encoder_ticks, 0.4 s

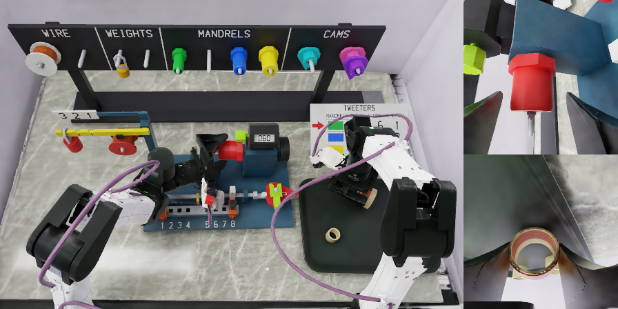R joints -3 113 77 -58 6 -62, 327 -373 34, -7 -10 -99, 86 -50 -1, 60. L joints -28 114 49 56 42 77, 407 -7 125, 33 -93 -12, -34 0 -94, 86. Camera -24 5 951, 46 -3 -89, -2 -100 3
2016,3338,2928,1390,2121,1340,60,1733,3350,2607,2685,2523,2928,86

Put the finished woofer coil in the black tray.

2016,3338,2928,1390,2121,1340,86,1733,3347,2608,2681,2522,2929,32
